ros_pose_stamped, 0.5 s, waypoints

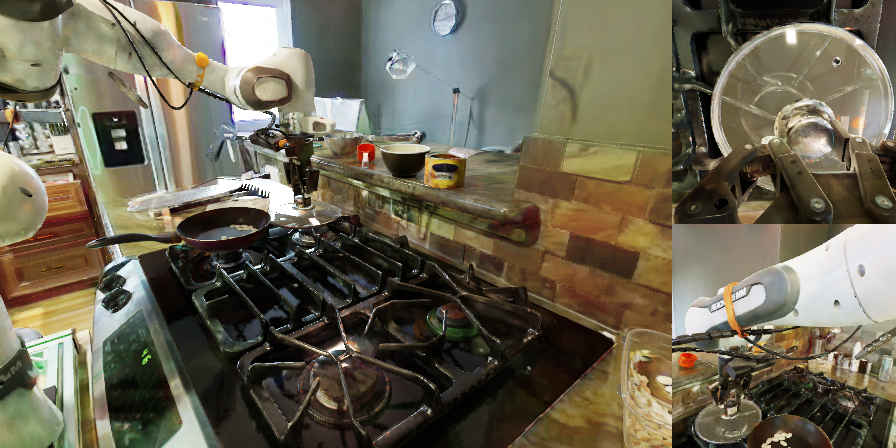R 600 241 105, 0 0 -100, 0 100 0, 44. Camera 177 -539 384, 52 77 -36, 83 -56 -2
pose: {position: {x: 0.5997, y: 0.2413, z: 0.1052}, orientation: {x: 0.002, y: 1.000, z: 0.000, w: 0.001}}
gripper: {position: 0.0440}

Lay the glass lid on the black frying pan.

pose: {position: {x: 0.5985, y: 0.2423, z: 0.1280}, orientation: {x: 0.002, y: 1.000, z: 0.000, w: 0.001}}
gripper: {position: 0.0041}
